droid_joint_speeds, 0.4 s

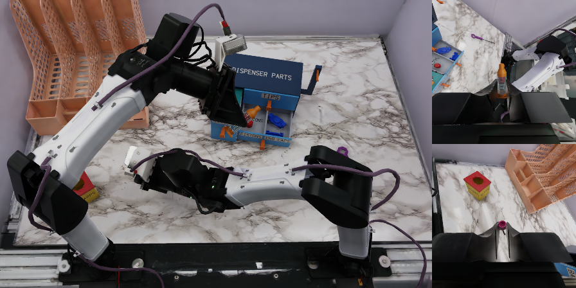R joints 71 111 66 24 8 -18, 204 198 118, 42 84 -34, 89 -32 32, 17. L joints -37 93 99 -45 55 -6, 226 -27 323, -12 -92 -38, -79 -14 60, 21. Camera -178 32 917, 50 -1 -87, -2 -100 1

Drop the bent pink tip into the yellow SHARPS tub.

[0.01, 0.37, 0.39, 0.19, -0.14, 0.20, 1.00, 0.00, 0.01, 0.01, -0.01, 0.00, 0.00, 1.00]
